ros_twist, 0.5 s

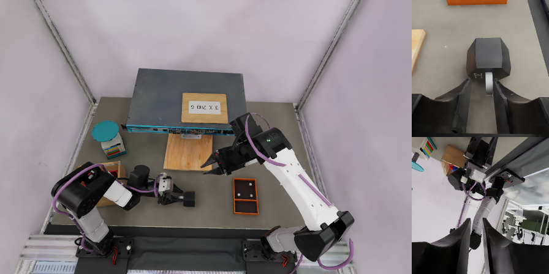R 191 -62 309, 7 58 -81, -86 -37 -34, 18. L 200 43 38, 2 -96 -27, -100 -2 -2, 32. Camera -140 -46 964, 57 -1 -82, 2 -100 3

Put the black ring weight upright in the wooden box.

right_twist: {linear: {x: 0.000, y: 0.000, z: 0.000}, angular: {x: 0.00, y: 0.00, z: 0.00}}
right_gripper: {position: 0.018}
left_twist: {linear: {x: 0.000, y: 0.000, z: -0.002}, angular: {x: 0.00, y: 0.00, z: 0.01}}
left_gripper: {position: 0.032}
